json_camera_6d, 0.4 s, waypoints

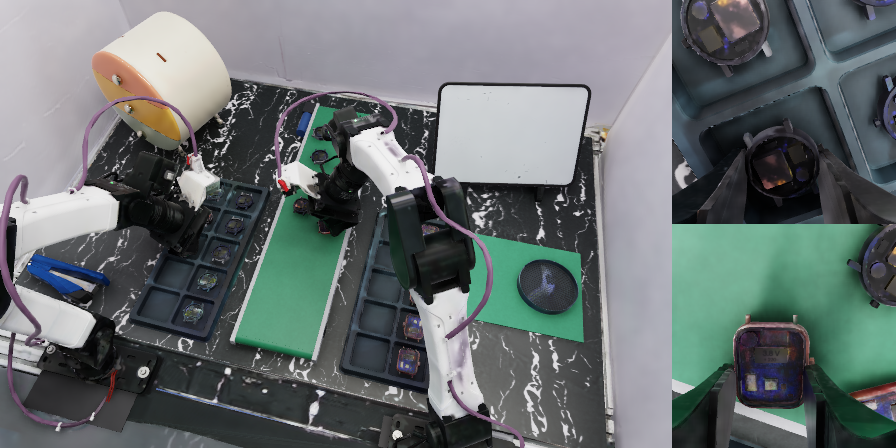R -10 -4 1009, -49 56 67, -14 -81 57, 35. L -293 34 1016, 28 16 95, 81 49 -33, 36. Camera 888, 0 -55 -83
{"right": {"position": [-0.010, -0.004, 1.009], "rotation": [-0.862, -0.179, -0.475, -0.144, -0.811, 0.567], "gripper": 0.035}, "left": {"position": [-0.293, 0.034, 1.016], "rotation": [0.518, -0.855, -0.007, 0.808, 0.492, -0.325], "gripper": 0.036}}

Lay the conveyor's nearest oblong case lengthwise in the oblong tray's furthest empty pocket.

{"right": {"position": [-0.010, -0.006, 1.009], "rotation": [-0.861, -0.178, -0.476, -0.144, -0.813, 0.563], "gripper": 0.023}, "left": {"position": [-0.293, 0.034, 1.016], "rotation": [0.517, -0.856, -0.008, 0.808, 0.492, -0.324], "gripper": 0.049}}
